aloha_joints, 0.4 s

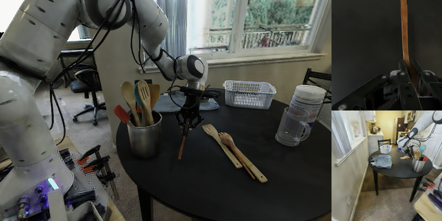R joints -7 41 2 -94 -23 95 -35, 491 -156 69, -63 -33 -70, -60 78 17, 12. Camera 37 -572 505, 57 68 -47, 75 -66 -3
[-0.130, 0.722, 0.028, -1.646, -0.408, 1.659, -0.618, 0.13]

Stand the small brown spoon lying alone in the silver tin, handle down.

[-0.212, 0.432, 0.076, -1.874, -0.338, 1.765, -0.790, 0.00]
